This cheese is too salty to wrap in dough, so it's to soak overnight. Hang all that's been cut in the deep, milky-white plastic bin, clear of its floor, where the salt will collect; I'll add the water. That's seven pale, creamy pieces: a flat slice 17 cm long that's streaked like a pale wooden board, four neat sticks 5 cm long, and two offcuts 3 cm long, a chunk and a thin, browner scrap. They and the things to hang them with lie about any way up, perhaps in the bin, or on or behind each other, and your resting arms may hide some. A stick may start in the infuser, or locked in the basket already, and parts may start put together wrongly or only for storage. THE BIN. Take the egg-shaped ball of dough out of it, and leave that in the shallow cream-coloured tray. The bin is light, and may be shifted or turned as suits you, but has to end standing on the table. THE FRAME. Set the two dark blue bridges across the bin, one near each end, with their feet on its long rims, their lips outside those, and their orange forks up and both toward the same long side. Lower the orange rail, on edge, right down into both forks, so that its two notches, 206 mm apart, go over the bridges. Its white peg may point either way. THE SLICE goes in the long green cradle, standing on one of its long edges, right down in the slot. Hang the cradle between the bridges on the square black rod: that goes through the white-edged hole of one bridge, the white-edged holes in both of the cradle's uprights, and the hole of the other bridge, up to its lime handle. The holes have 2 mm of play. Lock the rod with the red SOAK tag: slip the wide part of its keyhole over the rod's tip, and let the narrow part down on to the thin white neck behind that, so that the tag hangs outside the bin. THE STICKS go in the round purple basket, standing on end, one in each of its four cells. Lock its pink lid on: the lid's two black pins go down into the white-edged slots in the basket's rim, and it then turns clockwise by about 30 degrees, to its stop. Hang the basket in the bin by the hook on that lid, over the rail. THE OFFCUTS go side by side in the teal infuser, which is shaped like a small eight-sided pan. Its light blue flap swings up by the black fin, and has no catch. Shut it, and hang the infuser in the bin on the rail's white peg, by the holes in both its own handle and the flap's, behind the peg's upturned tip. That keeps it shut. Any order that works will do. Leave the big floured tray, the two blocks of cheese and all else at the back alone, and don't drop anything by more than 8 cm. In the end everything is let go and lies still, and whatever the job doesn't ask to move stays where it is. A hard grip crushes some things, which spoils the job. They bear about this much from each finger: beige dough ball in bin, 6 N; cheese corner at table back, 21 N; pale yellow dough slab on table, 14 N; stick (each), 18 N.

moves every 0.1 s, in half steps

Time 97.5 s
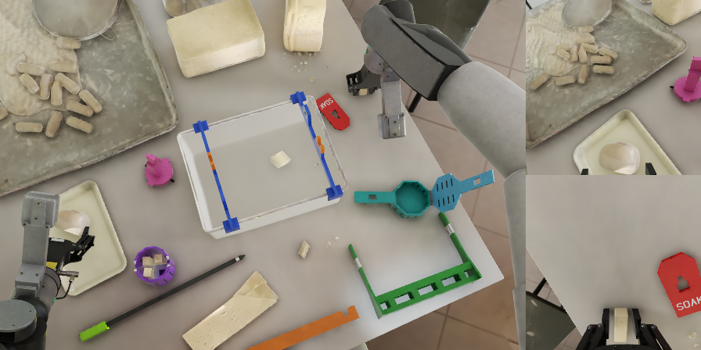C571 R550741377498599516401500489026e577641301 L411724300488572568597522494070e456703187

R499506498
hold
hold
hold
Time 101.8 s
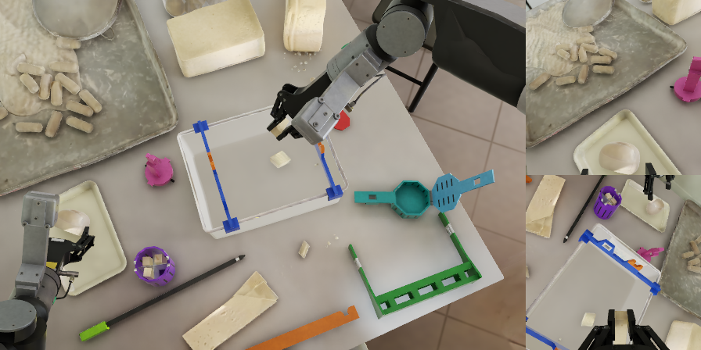C571 R503691331439576479432463563014e600617294 L411724300488572568597522494070e456703187

R452498451482518518500
R463500456486512513500
R463500456486514513500
R451496453482518518500
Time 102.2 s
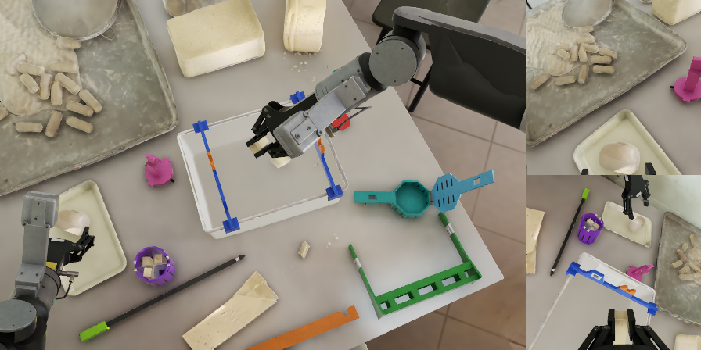C571 R494691323428567480444463574014e603619293 L411724300488572568597522494070e456703187

R463500456483512514500
R463502456483514514500
R452498451482518518500
R461502453486512513500
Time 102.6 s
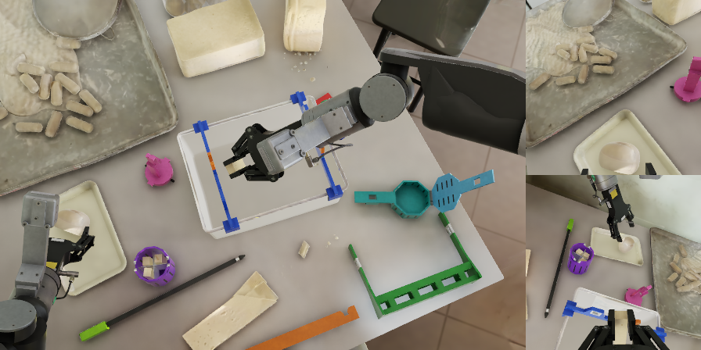C571 R485691314420556481457466584014e605623293 L411724300488572568597522494070e456703187

R463504456484512512500
R453502453480518517500
R463506454484514512500
R464514452484512512500
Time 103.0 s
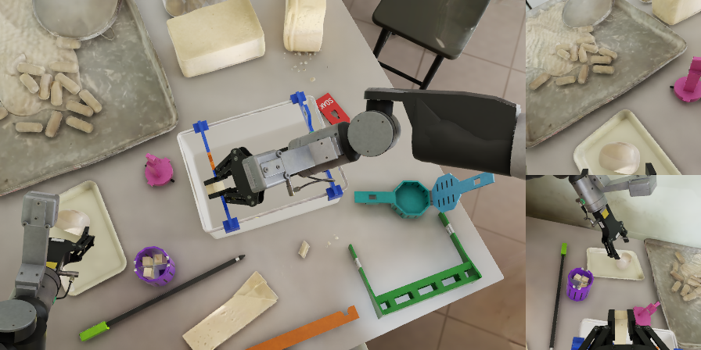C571 R477691307413546486470472591014e604626294 L411724300488572568597522494070e456703187

R453514453483516516500
R460520451483512514500
R463524450483512514500
R456530452483516516500
